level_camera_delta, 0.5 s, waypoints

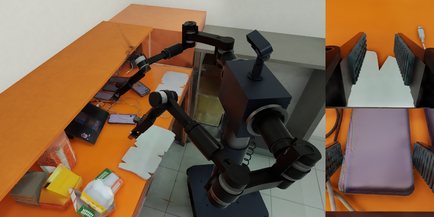R -331 933 1185, -68 71 18, 25 0 97, 74. L -151 844 771, -54 82 19, 33 0 94, 32. Base. Camera 945, 0 66 75, 100 0 0

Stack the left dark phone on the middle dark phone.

R509472506500499500484 L500500500500500500502 B500500500
